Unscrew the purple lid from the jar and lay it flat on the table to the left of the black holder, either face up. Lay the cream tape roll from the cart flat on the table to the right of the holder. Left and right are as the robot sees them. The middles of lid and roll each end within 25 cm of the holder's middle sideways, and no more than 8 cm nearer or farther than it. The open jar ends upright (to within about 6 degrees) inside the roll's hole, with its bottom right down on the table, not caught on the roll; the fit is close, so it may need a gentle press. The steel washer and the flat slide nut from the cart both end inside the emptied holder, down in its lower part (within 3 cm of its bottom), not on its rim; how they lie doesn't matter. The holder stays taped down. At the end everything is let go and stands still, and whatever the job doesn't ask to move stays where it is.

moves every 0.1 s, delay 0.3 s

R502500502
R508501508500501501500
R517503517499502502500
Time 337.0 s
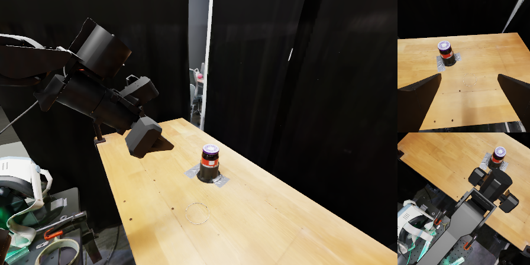C527 R483550331562567541553503415087

R524504527499503503500
R530509535499504504500
R533514542499505504500
R534520548499505503500
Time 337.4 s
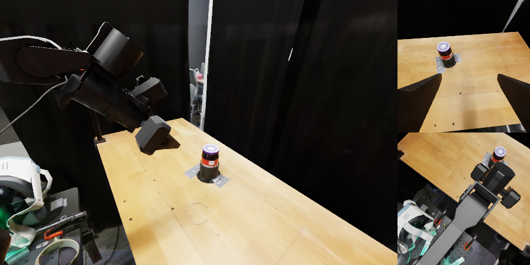C527 R488551337561569539551503414086

R532527552498505503500
R529532554498505503500
R524536554498505502500
R520538551499505502500
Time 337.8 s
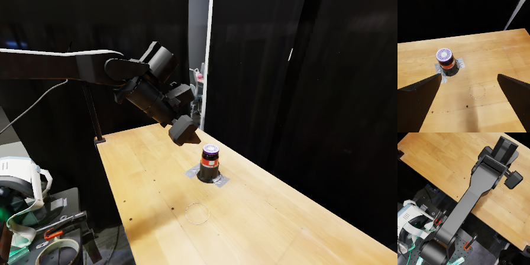C527 R500559353560572533545503411086

R514537546499504501500
R509533537499503500500
R506527528499502500500
R503515517
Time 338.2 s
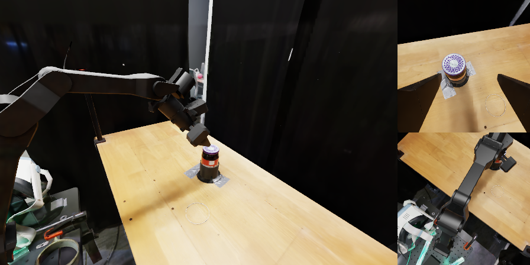C527 R509576376560576526538501408086

R502506507
hold
hold
hold
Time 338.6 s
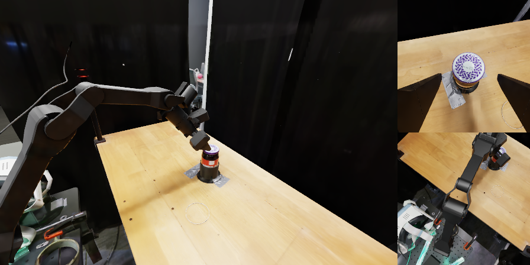C527 R510584383561576524537500407086

hold
R508507503
R523523508500501500500
R527529508
R515517504
R504504501
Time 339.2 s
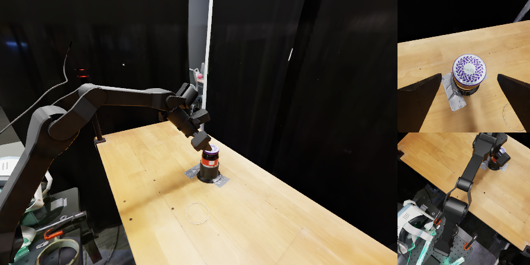C527 R512586384561575524536500407086

hold
hold
hold
hold
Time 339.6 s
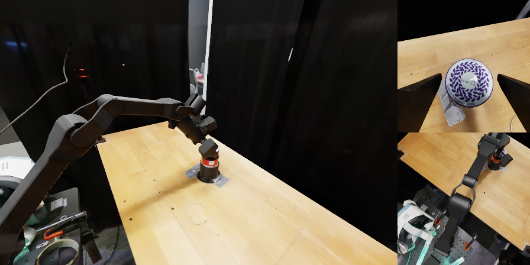C527 R518593385561576523535500406086

R499500501500500500460
R499500501500500500460
R500499500500500500460
R500500499500500500460
R500500499500500500460
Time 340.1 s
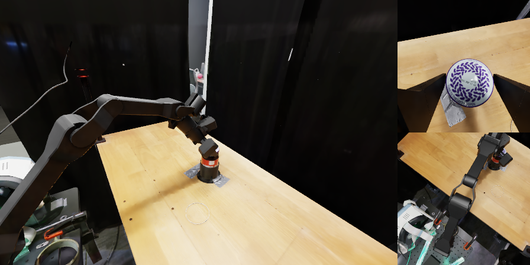C527 R518593386561576523536500407067

R500501500500500500460
R500502500
R500503500
R500506500
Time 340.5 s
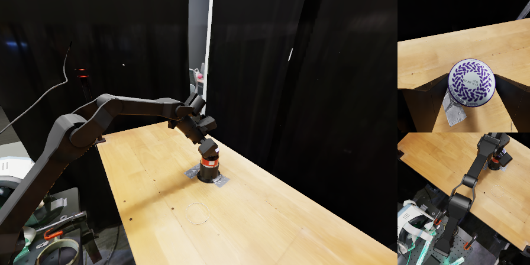C527 R517593386561576524536500407062

R500507500
R500506500
R499508500
R499508500499493501490
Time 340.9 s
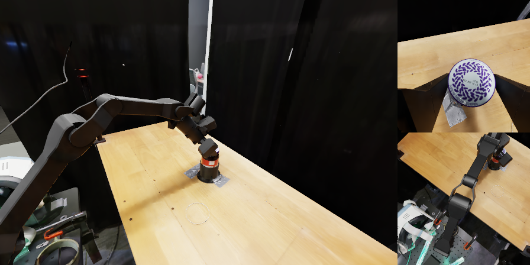C527 R518593386561575524536500407062

R499507500499485501490
R499506500499481501490
R498507501499482501490
R499507500499482501490
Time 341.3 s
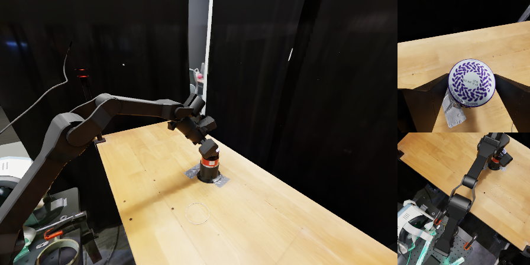C527 R518593386561574528541501409062

R498506501499482501490
R497506501499481501490
R498507500499481501490
R498507500499482502490
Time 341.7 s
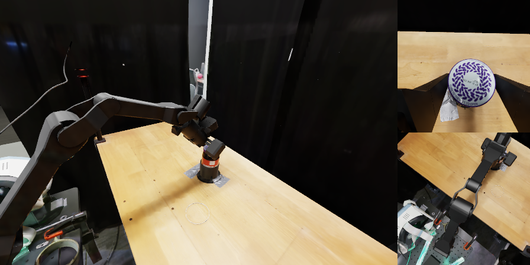C527 R518593387550575544566501425062

R498507501499482502490
R498508500499481501490
R498507500499481501490
R498507500499489501490
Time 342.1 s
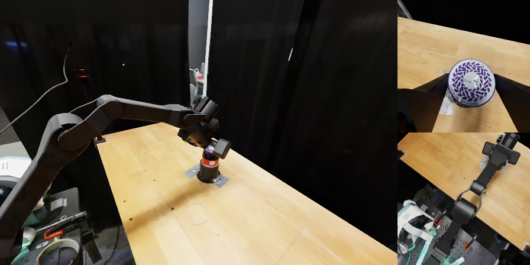C527 R517592387538575555581503441062

R498507500499497502490
R498508499
R498507500
R499507500
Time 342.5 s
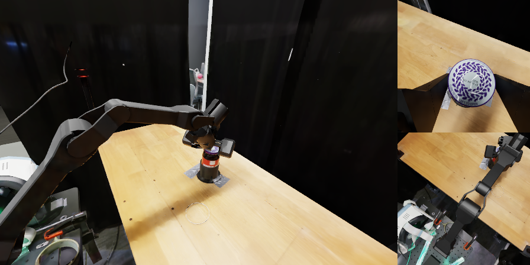C527 R517592387526575561591503458062

R499507499
R498507500
R499507500
R499507499
R499508499
R499508499
R498508500
R498508499
R499507499
R499508500
R499502500499500501525
R498497500499500501525
R499498500499507501523
R500499500500514500500
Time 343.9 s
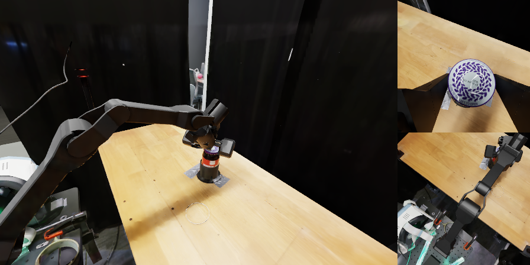C527 R517592387526575561590504458062

R501500500500517500500
R501501499500517500500
R500501499500517500500
R501500499500518500500
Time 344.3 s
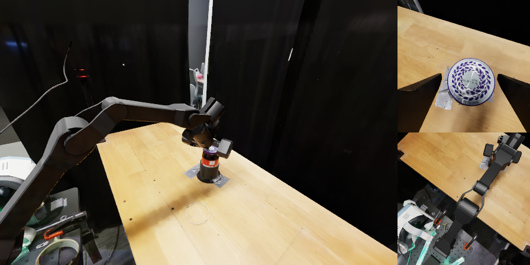C527 R516593387532576556585504447086

R501501499500518500500
R501499500500517500500
R500501499500517500500
R501500500500518500500
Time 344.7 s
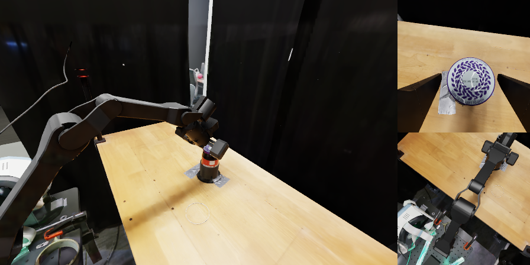C527 R517593387545577546570502428086

R501500499500518500500
R500500499500517500500
R500501500500510500500
R500500500500503499500
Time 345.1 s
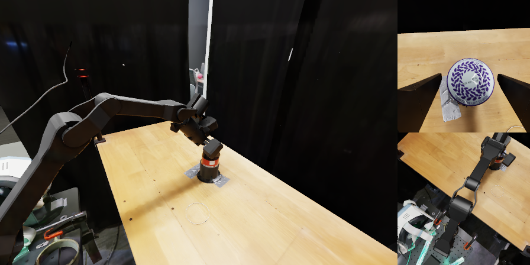C527 R517593386556576533550501413086

hold
hold
hold
hold
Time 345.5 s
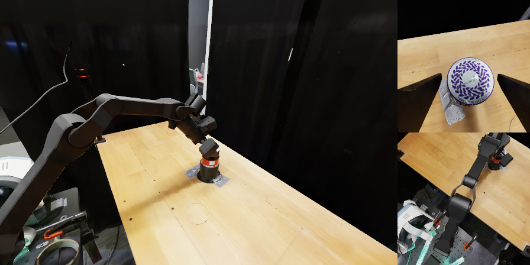C527 R517593386560576525539500408086

R500500501500500500460
R500501501500500501460
R500499500500500500460
R500500500500500500460
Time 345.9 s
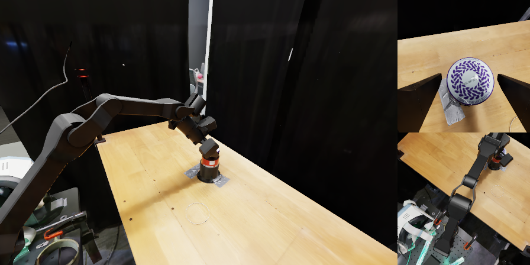C527 R518593386560576526539500408078

R500501500500500500460
R500501500500500500460
R501505499
R500511500
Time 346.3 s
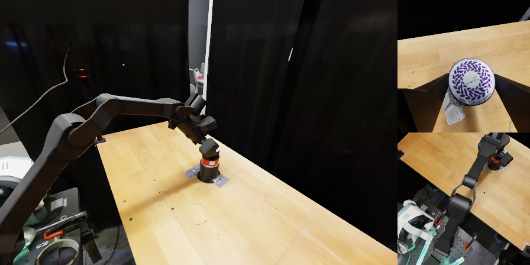C527 R517593386560576526539500408061

R499509500500492501490
R499506500499484501490
R500507500499480501490
R499507501499480501490
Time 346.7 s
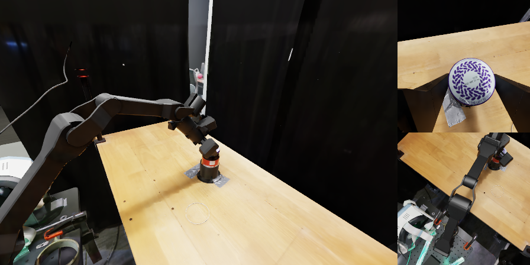C527 R518593386561575527541501409061

R498507501499480501490
R499507500499479501490
R499507500499479501490
R498507500499479501490
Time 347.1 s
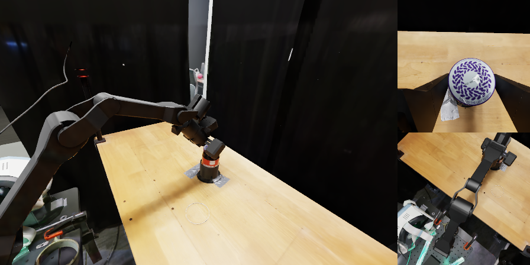C527 R517592387551575543563501422061

R498506500499480501490
R498507500499480501490
R498501500499488502490
R499494500500496501490
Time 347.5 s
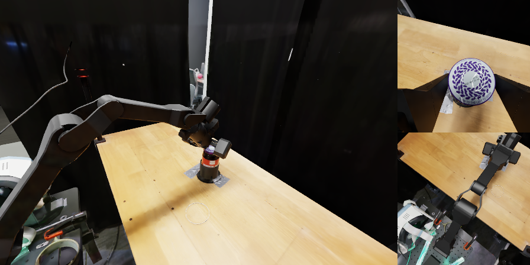C527 R517592387536575556583502444061

R500491500
R500490500
R500486500
R500485500
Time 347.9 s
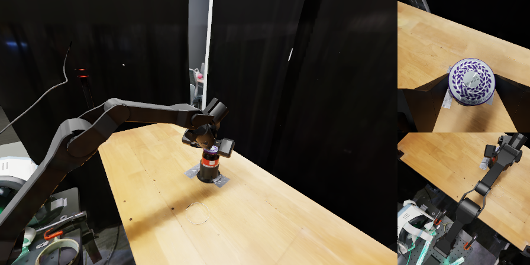C527 R516592387526576560590505456061

R500484500
R500484500
R500489500
R500495500
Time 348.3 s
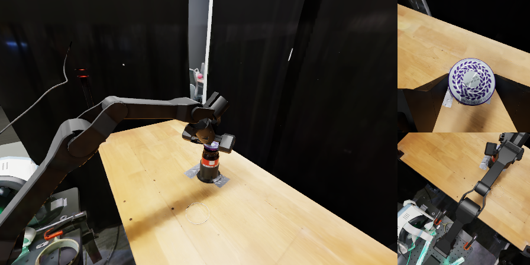C527 R516586387526576560590504456061

hold
hold
hold
hold
